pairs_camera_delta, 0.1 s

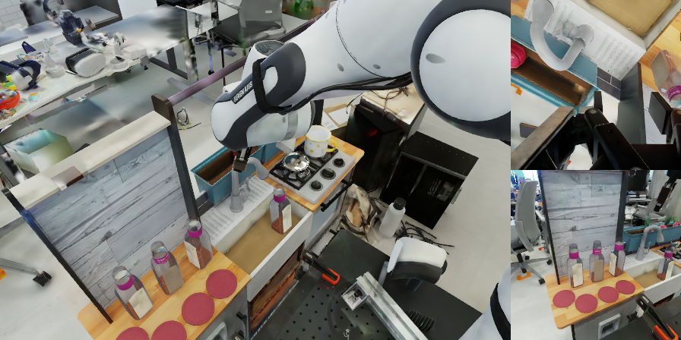R -38 -24 857, -21 55 81, -19 79 -59, 50. Camera 919, 0 -71 -71

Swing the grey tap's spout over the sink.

position x=+7 y=-11 z=+40 rotation rx=+2.2 ry=-2.9 rz=-0.8 grip=-1
